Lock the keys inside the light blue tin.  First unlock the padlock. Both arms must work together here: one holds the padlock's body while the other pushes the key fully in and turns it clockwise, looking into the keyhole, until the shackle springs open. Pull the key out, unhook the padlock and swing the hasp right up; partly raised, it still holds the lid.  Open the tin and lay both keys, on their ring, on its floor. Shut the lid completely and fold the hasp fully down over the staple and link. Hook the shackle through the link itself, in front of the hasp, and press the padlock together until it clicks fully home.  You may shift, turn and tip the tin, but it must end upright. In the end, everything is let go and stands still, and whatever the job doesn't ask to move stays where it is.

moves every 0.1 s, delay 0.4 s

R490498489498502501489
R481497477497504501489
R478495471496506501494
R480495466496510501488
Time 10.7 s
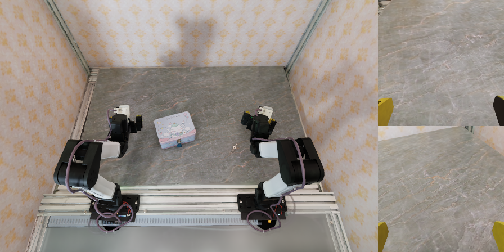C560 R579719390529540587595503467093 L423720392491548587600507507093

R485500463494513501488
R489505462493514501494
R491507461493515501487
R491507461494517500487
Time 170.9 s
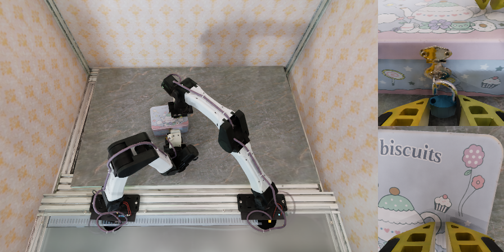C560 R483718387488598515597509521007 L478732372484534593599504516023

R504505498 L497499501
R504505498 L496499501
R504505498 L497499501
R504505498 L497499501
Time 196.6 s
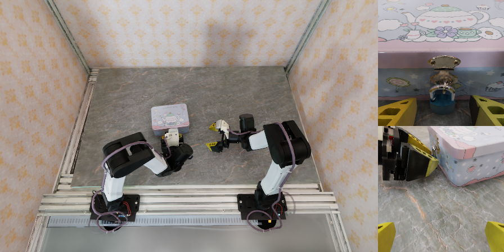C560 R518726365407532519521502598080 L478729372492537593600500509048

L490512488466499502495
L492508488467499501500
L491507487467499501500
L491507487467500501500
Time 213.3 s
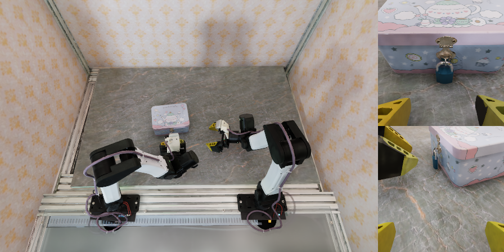C560 R518726365407532519521502598080 L478727362489543590599502511060

done
